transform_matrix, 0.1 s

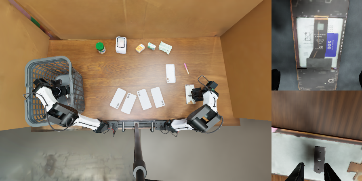R 250 -472 36, 7 -2 -100, -99 -15 -7, 24. L 257 563 90, 3 1 -100, 34 -94 0, 94. Camera 141 1 1019, 15 0 -99, 0 -100 0
right matrix: 0.144 -0.987 0.072 0.250 -0.989 -0.146 -0.023 -0.472 0.033 -0.068 -0.997 0.036; gripper: 0.024
left matrix: 0.940 0.339 0.027 0.257 0.339 -0.941 0.005 0.563 0.027 0.004 -1.000 0.090; gripper: 0.094

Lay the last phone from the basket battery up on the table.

right matrix: 0.143 -0.987 0.071 0.250 -0.989 -0.145 -0.023 -0.472 0.033 -0.067 -0.997 0.036
left matrix: 0.941 0.340 -0.007 0.252 0.340 -0.941 -0.010 0.561 -0.010 0.007 -1.000 0.073; gripper: 0.095
